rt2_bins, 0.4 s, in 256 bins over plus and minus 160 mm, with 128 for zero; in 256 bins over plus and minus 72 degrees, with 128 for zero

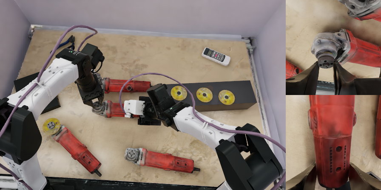R 325 -58 31, 28 49 -82, 95 -2 31, 50. L 332 150 92, -1 -2 -100, 41 -91 2, 27. Camera 42 -24 822, 41 -1 -91, 3 -100 2

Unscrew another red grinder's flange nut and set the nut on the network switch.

0 128 128 128 128 128 128 230 126 130 128 129 129 203 255
